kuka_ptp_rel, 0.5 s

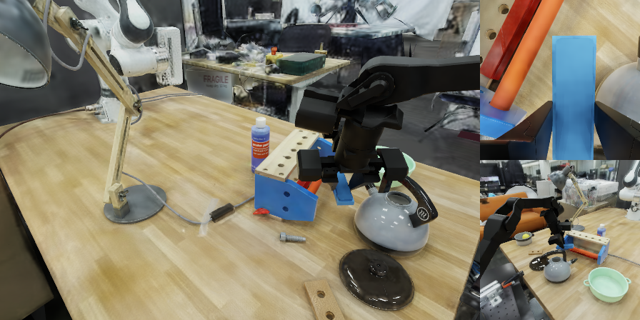R joints 14 143 132 -74 21 69, 502 64 108, 17 -33 -93, -83 -56 4, 27. Camera 379 546 437, 54 -68 -50, -79 -62 -2

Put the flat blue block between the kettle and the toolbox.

PTP_REL {A1 4.28, A2 0.76, A3 0.53, A4 -0.33, A5 1.19, A6 0.57}
GRIP(0.0)
